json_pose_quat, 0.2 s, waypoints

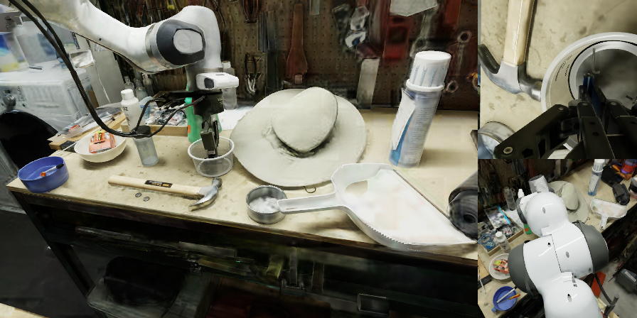R 537 -346 40, -32 -9 -94, 92 22 -33, 9. Camera -16 -611 441, 78 28 -56, 28 -96 -8
{"arm": {"position": [0.537, -0.346, 0.040], "rotation": [0.098, -0.608, -0.776, 0.137], "gripper": 0.009}}

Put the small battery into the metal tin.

{"arm": {"position": [0.533, -0.340, 0.103], "rotation": [0.108, -0.603, -0.778, 0.136], "gripper": 0.000}}
